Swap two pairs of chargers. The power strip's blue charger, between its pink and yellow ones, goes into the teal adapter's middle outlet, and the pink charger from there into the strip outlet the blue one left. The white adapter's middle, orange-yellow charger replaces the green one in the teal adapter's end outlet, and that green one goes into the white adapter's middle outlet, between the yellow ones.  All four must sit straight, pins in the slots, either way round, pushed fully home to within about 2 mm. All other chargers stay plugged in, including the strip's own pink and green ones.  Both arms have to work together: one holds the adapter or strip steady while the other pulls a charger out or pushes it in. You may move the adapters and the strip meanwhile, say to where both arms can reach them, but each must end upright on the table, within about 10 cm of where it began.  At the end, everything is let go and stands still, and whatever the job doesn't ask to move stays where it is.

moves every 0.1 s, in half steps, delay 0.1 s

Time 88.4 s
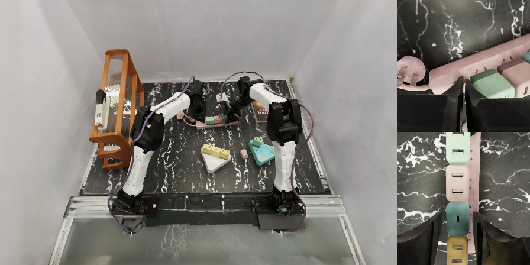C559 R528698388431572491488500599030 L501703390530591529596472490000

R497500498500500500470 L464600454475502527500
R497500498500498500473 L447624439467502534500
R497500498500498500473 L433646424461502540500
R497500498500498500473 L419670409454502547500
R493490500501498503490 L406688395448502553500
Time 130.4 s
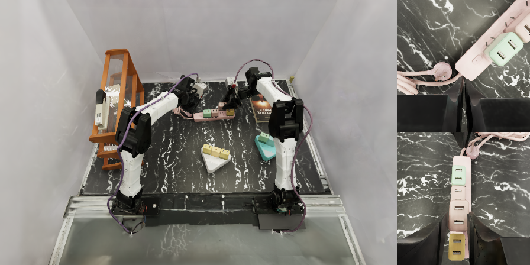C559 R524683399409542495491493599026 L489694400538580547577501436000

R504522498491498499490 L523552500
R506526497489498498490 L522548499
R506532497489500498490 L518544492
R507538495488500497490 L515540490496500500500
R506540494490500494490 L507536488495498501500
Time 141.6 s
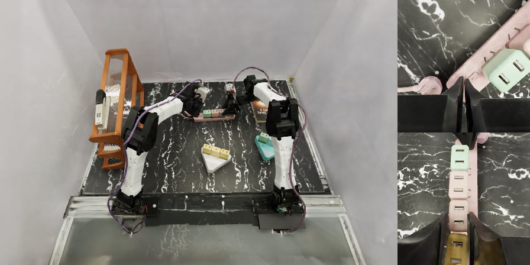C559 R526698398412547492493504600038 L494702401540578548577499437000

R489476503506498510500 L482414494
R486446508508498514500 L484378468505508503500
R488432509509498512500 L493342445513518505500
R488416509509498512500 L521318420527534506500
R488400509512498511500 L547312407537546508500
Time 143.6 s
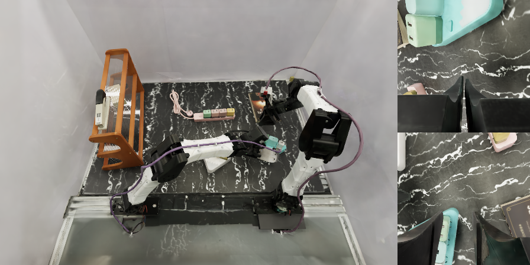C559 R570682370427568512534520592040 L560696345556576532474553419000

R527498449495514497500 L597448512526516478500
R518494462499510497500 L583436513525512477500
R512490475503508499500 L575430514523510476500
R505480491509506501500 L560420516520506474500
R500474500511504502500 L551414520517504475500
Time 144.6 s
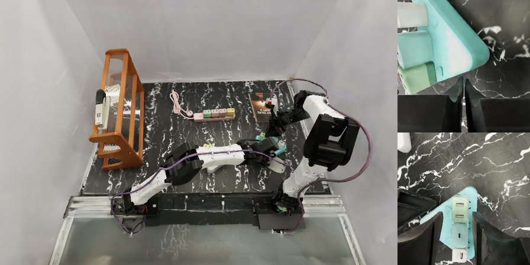C559 R575686361432572511541525588040 L572700343560573533468560427000

R493476505509502505500 L525434517510500483500
R493486505506500506500 L513456510504500489500
R493494505501500505500 L502474504
R494500503 L497480501
R496502502 L498482499
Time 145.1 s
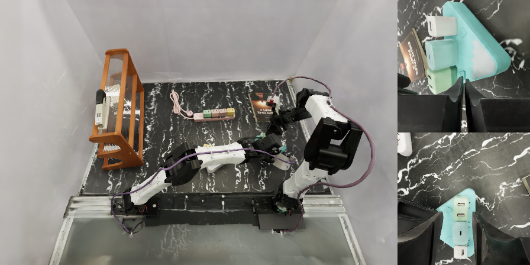C559 R574683362431571515541521589040 L575695345565567535472565429000

L498482499
L498484499
R500504500 L498488499
R500504500
R502504501 L496506500
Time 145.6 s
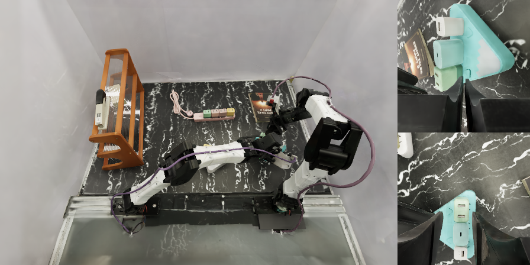C559 R574683362430570515541522589040 L576691345566566536473566430000

R500504500 L496510500
R500504500 L496510500
L496510500
L496508500
L497508498
L496508500
L497508501
L497508501
R501516498 L502518504
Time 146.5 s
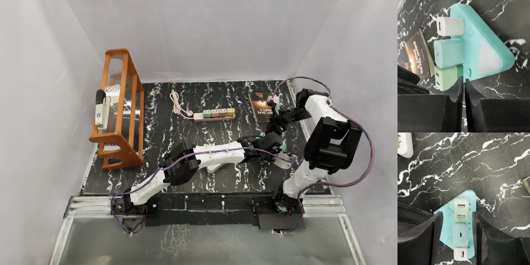C559 R574683362430570515541522589040 L575691345566566536473565429000

R498530496 L507528511
R497544494 L513540517
R495556488 L517550522
R498556487 L521564524
R498552492 L516576523
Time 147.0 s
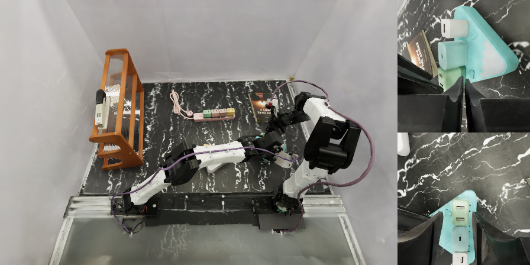C559 R574689361430570514541523588040 L577691346567565536474566430000

R498544492 L512576519
R497538494 L511566513498502503500
R499530495 L511550509
R499524495 L512542507499502502500
R499518495 L512538507
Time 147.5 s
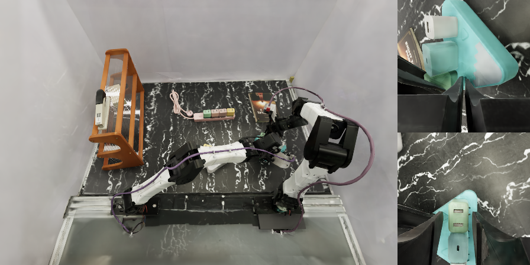C559 R574694360430570515541522588040 L577698348564567536473565429000

R497514494 L512538507
R498512492 L507540504
R496512491 L506542506
R496510491 L504542505
R499506495 L504542505
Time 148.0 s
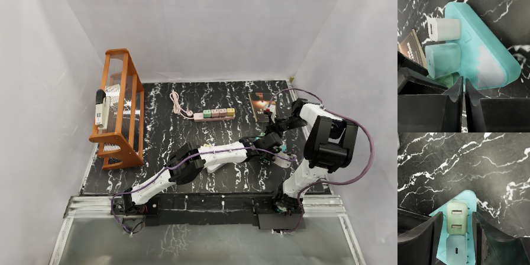C559 R573696359430570515541522588040 L578698348565567536473565429000

L504538505
L503528502
L497528498
L494526494495500504500
L491526492496500507500
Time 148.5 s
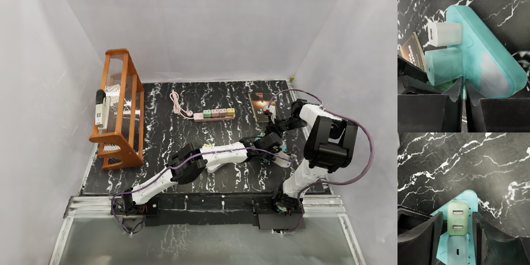C559 R573696359430570515541522588040 L579699350567565537474567430000

L491524492496500507500
L491524492496500507500
L491524492496500507500
L491524492496500507500
L491524492496500507500
L491522492496500507500
L491522492496500507500
L491522492496500507500
L491522492496500507500
L491522492496500507500
L491520492496500507500
L491520495497500505500
L491520495497500505500
L491520495497500505500
L492520493497500505500
L492520493497500505500
L491520495497500505500
R498500499500500500460 L481544489491502511500
R497502498500500500460 L472568484487502518500
R498502499500500500472 L464588479484502523500
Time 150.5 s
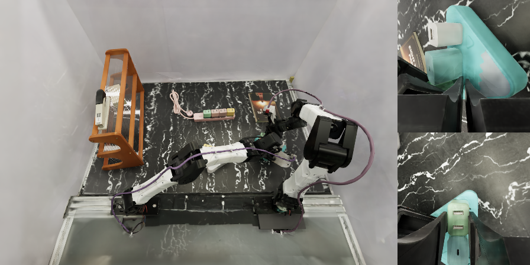C559 R573696359430570515541522588026 L580699350567565537474567430000

R498502499500500500475 L456608472481502528500
R498502499500500500474 L446626469478502534500
R498502499500500500474 L436646463475502539500
R495494504503500502490 L426666457472502544500
R495488509505500503490 L415686451468502551500
R493482512509500505490 L403702444464502558500
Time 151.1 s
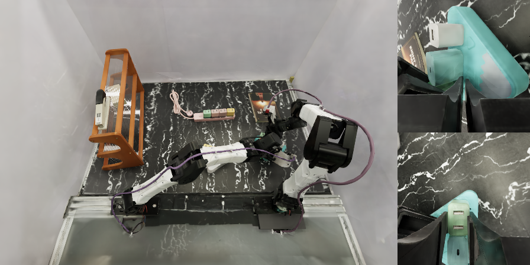C559 R573696359430570515541522588026 L580699350567564537475567431000

R493476517510500506490 L393716438459502562500
R491472520512500507490 L391716437461502563500
R490468522514500508490 L391714437461502563500
R490466522514500508490 L391708437459502562500
R490464524516500509490 L391706437459502562500
R489462526516500509490 L391706437460502560500
R489460526516500509490 L392704435460502560500
R488460528517500510490 L391706437459502562500
R488458528517500510490 L389712436461502563500
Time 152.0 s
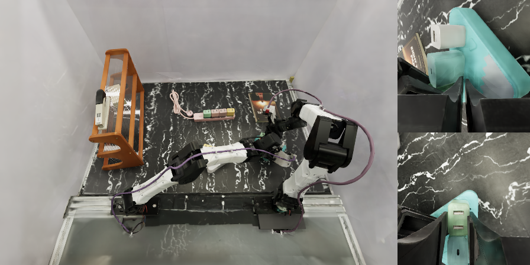C559 R573696359430570515541522588026 L581699351568563538476568431000

R487456530519500511490 L389712436461502563500
R487452530519500511490 L389708436461502563500
R486450531521500512490 L389712436460502565500
R487448534521500512490 L389714436460502565500
R490438533519500511490 L389710436461502563500
R492430530516500509490 L390706434459502562500
R496418530512500507490 L389704436459502562500
R499408530510500506490 L389712436460502565500
R503398527508500507490 L409674445466502554500
R502390524508502507490 L426640457473502547500
R499390522507502508490 L439606465478502538500
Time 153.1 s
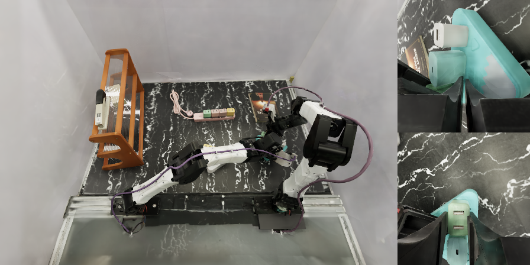C559 R575693360433573511541524588026 L582699351570561537477568431000

R496400519508502509490 L456566477487502527500
R500500500500500500490 L500500500500500500500
R500500500500500500490 L500500500
R501500505
R505486515507500500490 L497506498
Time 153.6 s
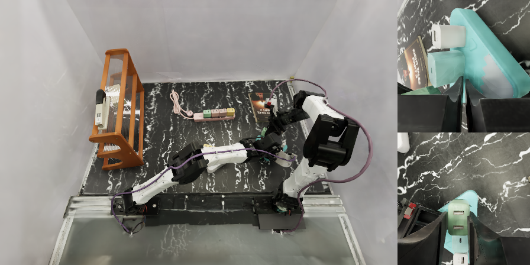C559 R574688361432572511540525588026 L582699351570561538477569431000

R504484516507500500490 L497506498
R505472515507502500490 L497506498
R503450511507504504490 L497504498
R503438511509504505490 L497506498
R502442513509504505490 L497506498
R501450510509504505490 L497506498
R499458506509502505490 L497506498
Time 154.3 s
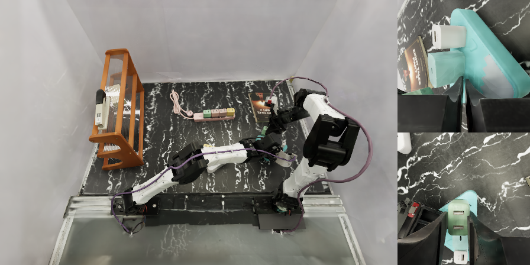C559 R574685362432572511540525588026 L582699351570561538477569431000

R499460509509502505490 L497506498
R501460510511502504490 L497506498
R502460513511504504490 L497504498
R500464512511502504490 L497506498
R499472509510502503490 L497504498
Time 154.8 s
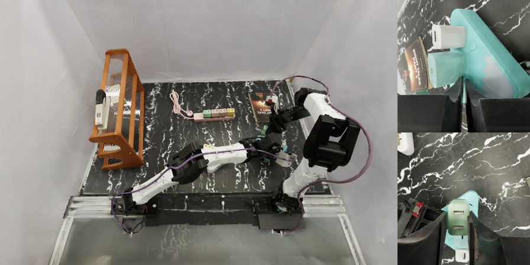C559 R574682362431571512540523589026 L582699351570561538477569431000

R500484504 L497504498
L497506498
L497504498
R502504501 L497506498
R502504501 L497504498
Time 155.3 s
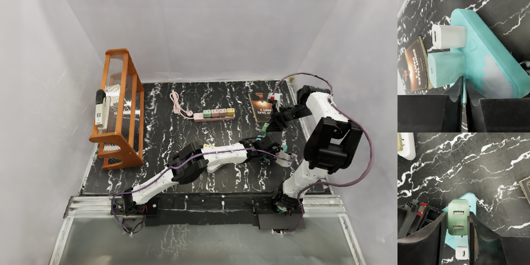C559 R574680363430570515540522589026 L582699351570561538477569431000

R502504501 L497506498
R502504501 L497506498
R502504501 L497504498
R500504500 L497506498
R500504500 L497506498
R500504500 L497506498
R500504500 L484486488499500506500
R500504500 L459452467496500511500
R501504498 L446436457494500515500
L448436465495500513500
L471436478499500506500
R501504498 L493438489
L501438494504500493500
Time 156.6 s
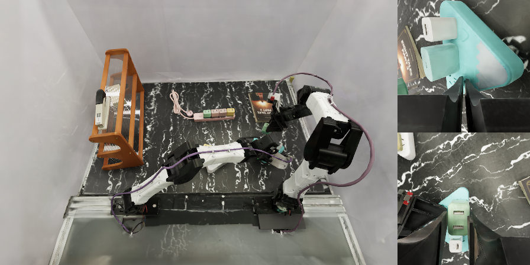C559 R574680363430570515540522589026 L575699347564568535471564428000

L501438494504500493500
L501438494504500493500
L503440495504500493500
L510442499506500490500
L517442503508500486500
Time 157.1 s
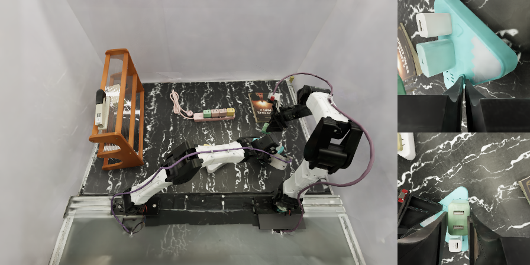C559 R574680363430570515540522589026 L572699345561572533468561427000

L523444509509498484500
L522446513508498482500
L522450518507498483500
L520456517507498483500
L519466516507498488500
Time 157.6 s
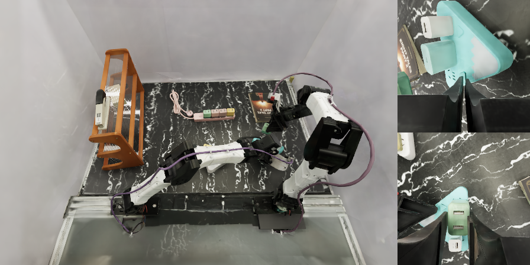C559 R574680363430570515541522589026 L573695344563570534469562428000

L514478513506498490500
L509486508503498495500
L508492507
L503496502
hold
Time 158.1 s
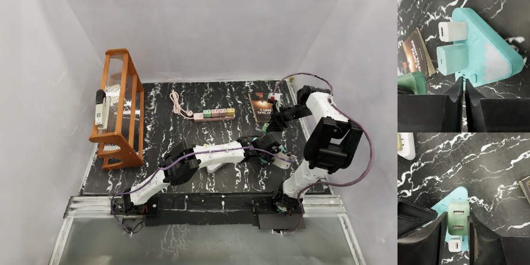C559 R574680363430570515540522589026 L575691345566566536473565429000

L498510499
L497512498
L497512498
L497510498
L496510500
L497510501
L497510498
L497510498
L497512498
L497512501
L498510499
L498510499
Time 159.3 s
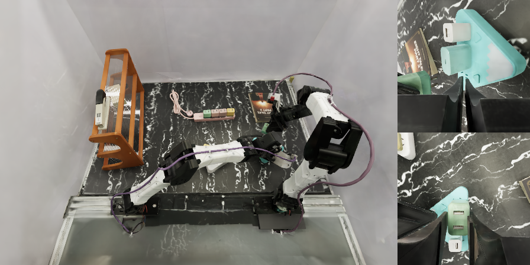C559 R574680363430570514540522589026 L575691345566566536473565429000

L500508500
L500508500
L500506500
L500506500
L500506500
L500506500
L500506500
L500506500
L500506500
L500504500
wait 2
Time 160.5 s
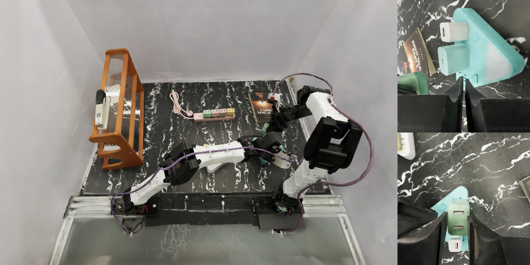C559 R574680363430570514540522589026 L575692345565567536472565429000

hold
R490498497492504493490 L485492494
R482498492487506486490 L469484489500502500500
R468494488480516475490 L441476478501504503500
R455486486478522466490 L419454472502506501500
R444470486481538457490 L403416472505512496500
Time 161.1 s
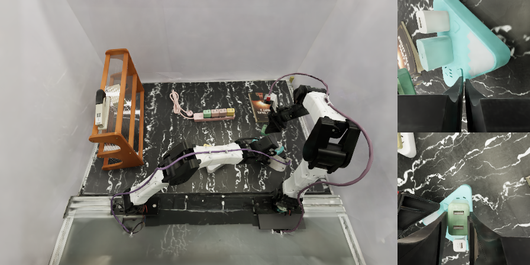C559 R570682360437577508544527585026 L566699342559573533467560427000

R442456489488552449490 L396394476508520493500
R441462491488564449490 L384400481508530498500
R444472493489572452490 L371422487507538504500
R453500489480572454490 L361450484505544512500
R461518487474570453490 L354472473502548517500
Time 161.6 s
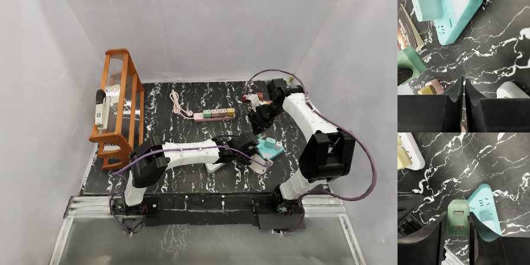C559 R557678355464593509569520569026 L544684339562573528458561433000

R473534479467558453490 L351486453499554518500
R480548475457546450490 L351496439496556519500
R492554465451534449490 L355504427494558515500
R496552459449526449490 L362512420491558511500
R500546456454518452490 L384524421491556508500
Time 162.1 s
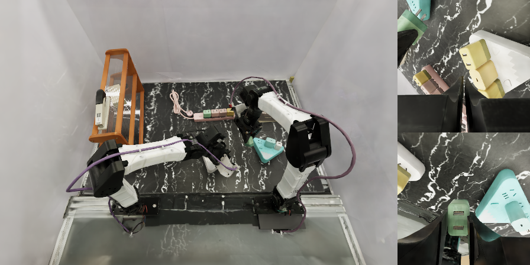C559 R551690349493599486587513548026 L517680333560579512437556446000

R503542455458512453490 L402534422487552506500
R503540463469508459490 L442540436488546505500
R504540470474506464490 L469546450487540502500
R504538481486504473490 L496542467488532500500
R504536489493504480490 L509542480491526499500
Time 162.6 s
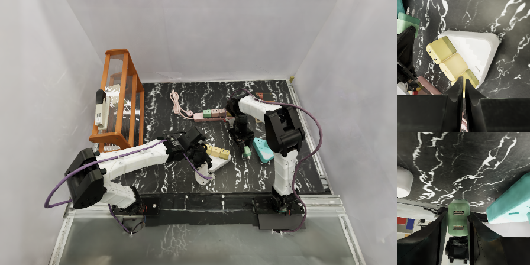C559 R551702342512592462590506542026 L508684326560580497426554460000

R505530496499502486490 L514544487490518501500
R503530499502502489490 L520534493494514499500
R503522499502502492490 L517514494496510495500
R502512501502500492490 L515500495498510492500
R502504501504500493490 L511492493498510492500
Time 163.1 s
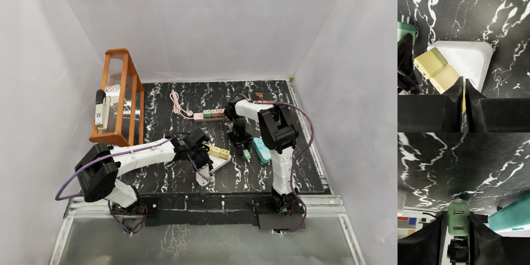C559 R551706341515591460591503541026 L509691326556582491422549461000

R500504500504500493490 L509492492498508492500
R502504501504500493490 L509492492497508494500
R502504501504500493490 L507494492497508494500
R502504501 L506494494497506494500
R502504501 L503496495498504496500
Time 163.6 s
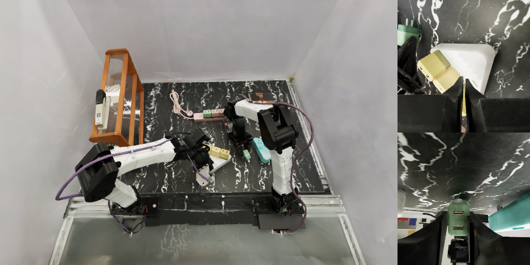C559 R551706341516591461591501541026 L510690325558581489422551463000

R502504501
R501504503
R501504503
R500504504
hold
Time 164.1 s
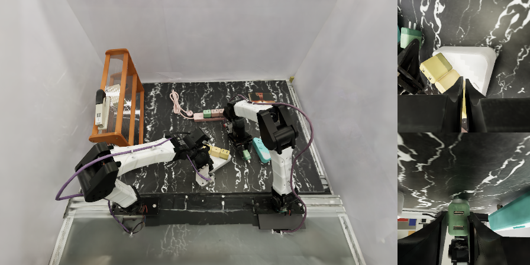C559 R551706341518590461591500541026 L511690324559580488422551464000

R499502502500500500515
R499502502500500500515
R499502502501500503514
R499496497
R501492494
R501490494
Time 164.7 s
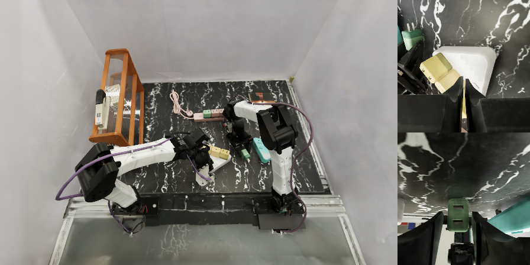C559 R551708342517592464591499541040 L511690324559580488422551464000

R501490494
R501490494
R500490496
R500476496
R499460497498500499500
R497434501
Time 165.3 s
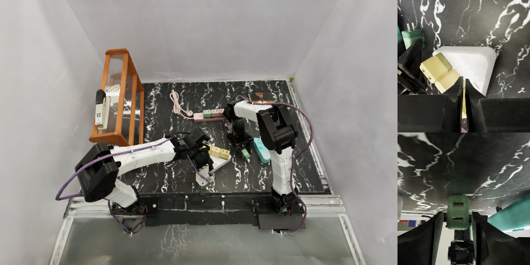C559 R552707340519590460591499541040 L511690324559580488422551464000

R494410506
R484384512512498511500
R475362515520496521500
R453388514531492539500
R435424513536486553500
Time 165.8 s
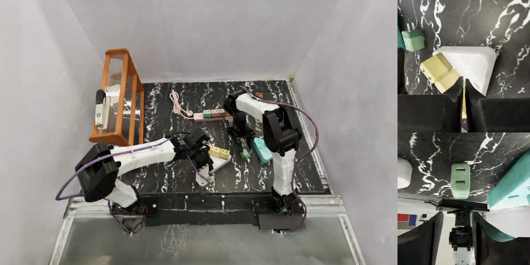C559 R549690344513593467591502542040 L511690324559580488422551464000

R420466507539480564500
R407492513542474571500
R398500524548470577500
R391492536555466581500
R387478539559464581500
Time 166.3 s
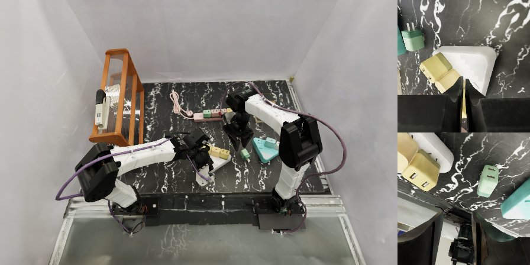C559 R538687340483597483581523554040 L511690325559580488422551464000

R387466539562462580500
R389458535563460578500
R394452531564458577500
R402450526561458570500
R407450525560460567500
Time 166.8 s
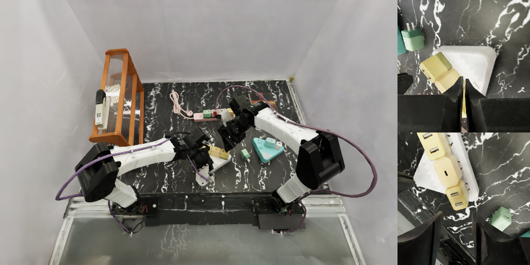C559 R526685340450586502558532575040 L511690325559580488422551464000

R418460522555464560500
R426470520549468554500
R440484520542474543500
R447492523536478537500
R456486523531484530500
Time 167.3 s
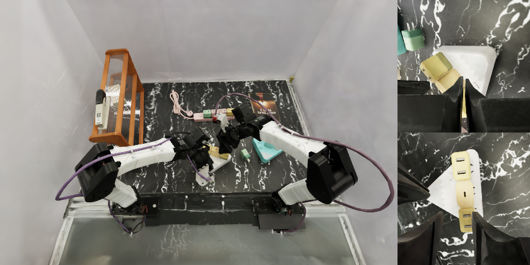C559 R519687339432573507540529587040 L511690325559580488422552464000

R462476522527488525500
R465466524525490521500
R470466520521492519500
R472468516518492517500
R474470513516492516500
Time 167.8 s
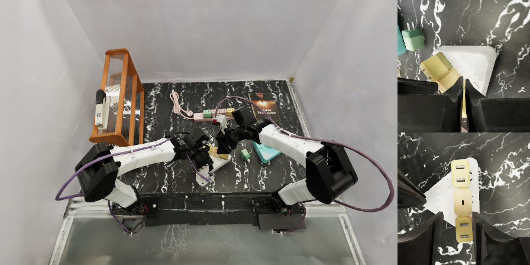C559 R517687341429570509537526589040 L511690325559580488422551464000

R477472512515492514500
R482478511513494510500
R490486510509498508500
R495494509505500503500
R500500504
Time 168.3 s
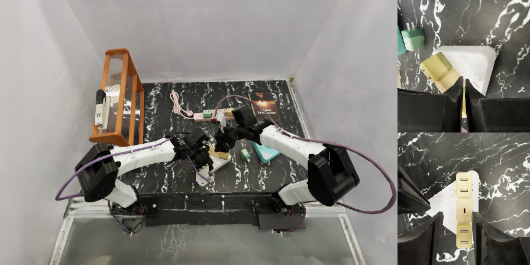C559 R514684342424564511532522592040 L510690325559580488422551464000

hold
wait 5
R499518502 L503508506
R498532503500500500500 L506514513503500499500
R497546501 L511520518
R495556497 L515526522504498498500
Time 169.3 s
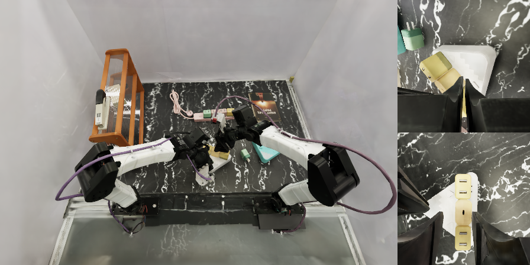C559 R514686342424564511532522592040 L510690325559580488423552463000

R492554498 L519540523
R491548499 L521550524
R491538504 L518554520
R493534505 L516554516
R493528505 L508552509
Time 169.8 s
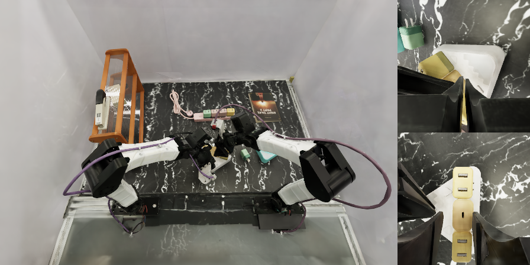C559 R514694340424564510530522593040 L513695328560580490423553463000

R495522504 L503548506501500503500
R495518504 L499542502500500504500
R498514503 L496538500497500505500
R498514503497504498500 L496532500
R501514503495504497500 L496530500
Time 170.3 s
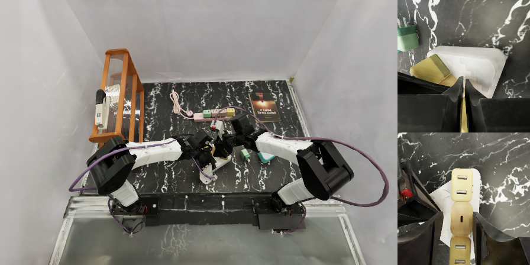C559 R513695340423563511530521593040 L514698329559580490423552463000

R502514501495504497500 L496528500
R502512501495504497500 L497528498
R501506503 L497528498
L497528498
L497524498
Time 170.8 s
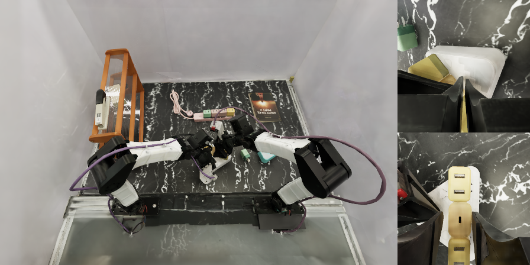C559 R513697340424564510532523592040 L514699329559580490423552463000

L496518495
L493516492
L492516491496502507500
L490514490496500507500
L488514489496500507500
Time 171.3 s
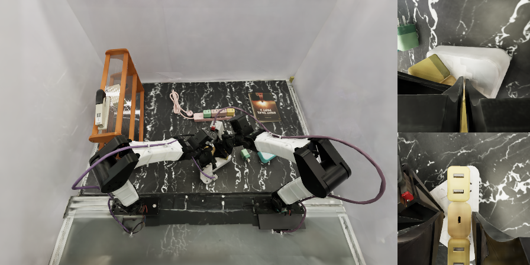C559 R513697341424564510532523592040 L515699330561579491424554464000

L488514489496500507500
L488514489496500507500
L488514489496500507500
L489514491496500507500
L491512492496500507500
L490512494497500505500
L490510494497500505500
L490510494497500505500
L490510494497500505500
L491510492497500505500
L490510494497500505500
L491512492497500505500
L490510494497500505500
L491510492497500505500
L490510494497500505500
R499500502502500501460 L479526485492498514500
R499500502502500501460 L466542475486498520500
R499500502502500501473 L455554469483496525500
R499500502500500500473 L443566467480494530500
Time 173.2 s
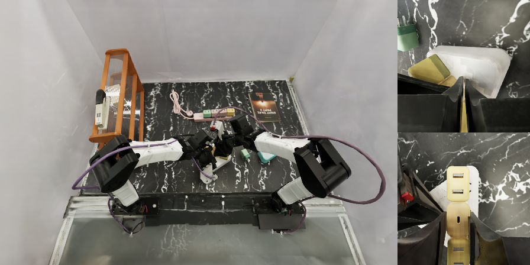C559 R513697341424564511532523592027 L515700330561579491424554464000

R499500502500500500473 L433578461477494535500
L420588454474492540500
R494490506504500505490 L410596448471492546500
R490480513508500507490 L403598444471490550500
R487470518511498509490 L393608438468488555500
R484462523514498513490 L381616431465488561500
R480456526515498514490 L381616431463488560500
R478450529517498515490 L381616431463488560500
R477446531519498516490 L381614431463488560500
R476442533519498516490 L381614431463488560500
R475440534519498518490 L381614431463488560500
R475438534519498518490 L381614431463488560500
R474436536521498519490 L381614431463488560500
R472434537523496520490 L381614431463488560500
R472430537523496520490 L381614431463488560500
R471426538525496521490 L382614429463488560500
R468422539526496522490 L381614431463488560500
R466418543528496523490 L381614431463488560500
R472412539523496520490 L381614431463488560500
R478408538519496518490 L381614431463488560500
R484402535517498515490 L381614431463488560500
R487400530514496513490 L381614431463488560500
R495410520511496509490 L406594443469490549500
R503424511504496505490 L428574456476494537500
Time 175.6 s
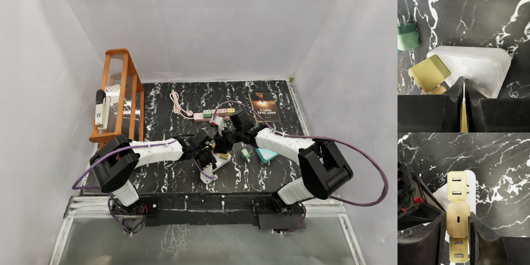C559 R513689343425565511533523592027 L515700330561579491424554464000

R504436505502496504490 L450550466482496527500
R506446501501496503490 L471528478488498516500
R505458496 L489504491494500506500
R510476487 L505488499499502497500
R512486484 L505490499
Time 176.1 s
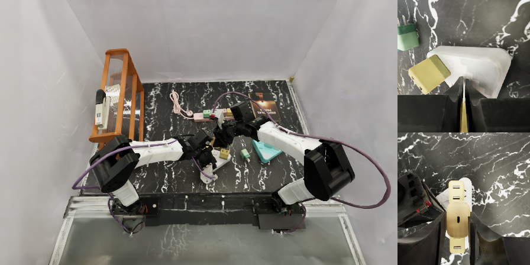C559 R512683346424565511532522592027 L515700330561579491424554464000

R510486487 L505490496
R509486489 L504492498
R509484489 L504492498
R505484491 L504492498
R504490493 L505492496
